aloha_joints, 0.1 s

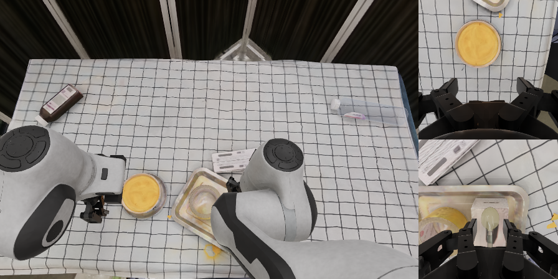R joints 6 -3 15 -155 12 148 -7, 355 -102 93, -11 6 -99, -45 -89 -1, 39. L joints -22 -32 23 -162 16 131 28, 339 245 195, -1 0 -100, -100 -6 1, 85. Camera 241 0 858, 36 1 -93, 6 -100 1
[-0.388, -0.551, 0.398, -2.832, 0.277, 2.293, 0.496, 1.00, 0.108, -0.047, 0.259, -2.709, 0.201, 2.574, -0.127, 0.46]

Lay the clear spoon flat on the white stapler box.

[-0.388, -0.551, 0.398, -2.832, 0.277, 2.293, 0.496, 1.00, 0.096, -0.198, 0.234, -2.672, 0.204, 2.376, -0.148, 0.93]
